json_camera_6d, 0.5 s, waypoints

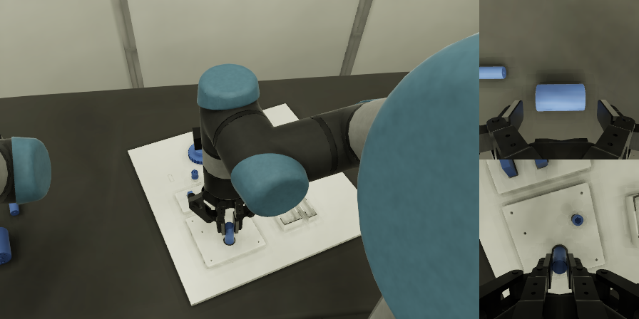R -18 108 771, -1 69 72, 99 -12 13, 15. L -420 122 766, 0 69 72, 42 66 -63, 76. Camera 700, 1 -69 -72
{"right": {"position": [-0.018, 0.108, 0.771], "rotation": [-0.170, -0.714, 0.679, 0.985, -0.116, 0.125], "gripper": 0.015}, "left": {"position": [-0.420, 0.122, 0.766], "rotation": [0.909, -0.302, 0.288, 0.418, 0.657, -0.628], "gripper": 0.076}}

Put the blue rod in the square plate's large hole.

{"right": {"position": [-0.018, 0.113, 0.776], "rotation": [-0.170, -0.714, 0.679, 0.985, -0.116, 0.125], "gripper": 0.002}, "left": {"position": [-0.420, 0.136, 0.779], "rotation": [0.909, -0.302, 0.288, 0.417, 0.656, -0.629], "gripper": 0.076}}
